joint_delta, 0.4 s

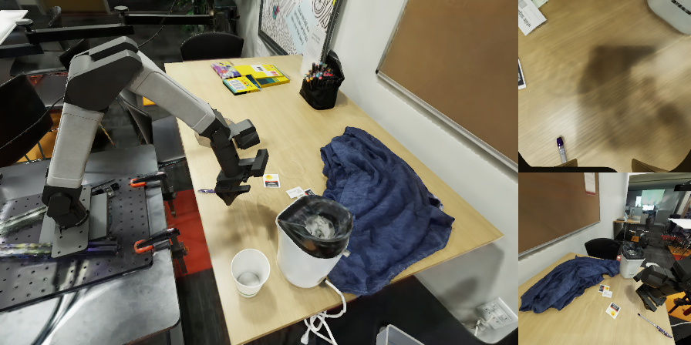R joints 1 121 74 -27 16 33, 397 -15 58, 26 -27 -93, -56 -82 8, 61. Camera 252 -480 662, 31 62 -72, 92 -38 7

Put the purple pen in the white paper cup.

R520565606429419438488
